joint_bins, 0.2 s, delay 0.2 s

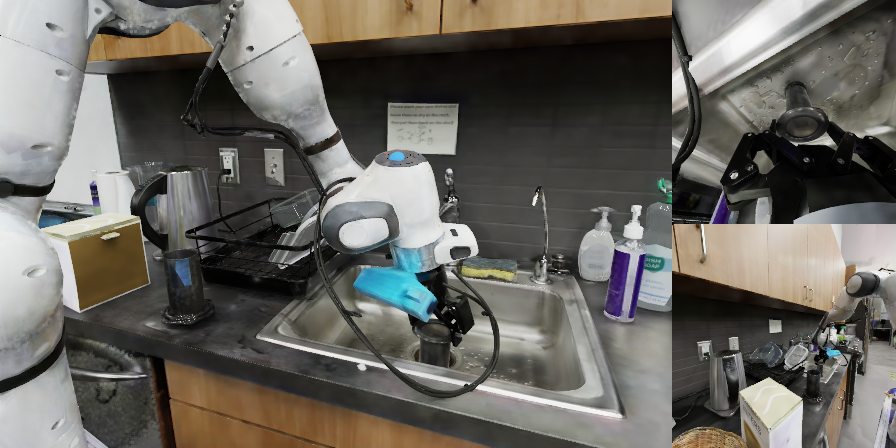R joints -12 20 -13 -133 36 169 -41, 522 -282 -8, 31 -10 -95, 31 95 0, 88. Camera -128 -478 386, 82 51 -27, 52 -85 -2

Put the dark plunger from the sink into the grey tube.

128 128 128 128 128 128 128 131
